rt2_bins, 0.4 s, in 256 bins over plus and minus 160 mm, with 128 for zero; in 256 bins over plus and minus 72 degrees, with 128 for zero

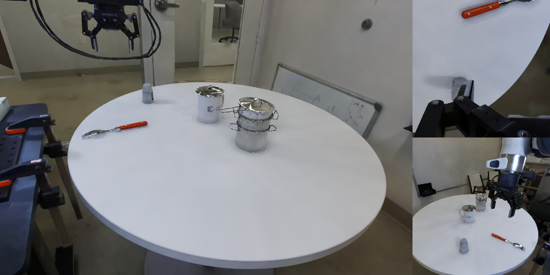R 400 187 214, 0 11 -99, -98 18 2, 88. Camera 311 -599 393, 39 76 -52, 90 -43 6

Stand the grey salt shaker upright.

0 128 128 128 128 128 128 0
